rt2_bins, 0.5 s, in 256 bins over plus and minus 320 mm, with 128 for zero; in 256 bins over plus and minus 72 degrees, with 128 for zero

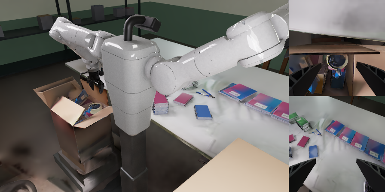R 459 -369 449, 50 31 -81, 52 -85 0, 89. L 127 583 5, 5 1 -100, 13 -99 0, 90. Camera -534 -645 779, 58 63 -52, 74 -68 0

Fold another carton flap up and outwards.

0 128 128 128 128 128 128 0 118 127 126 127 134 128 0
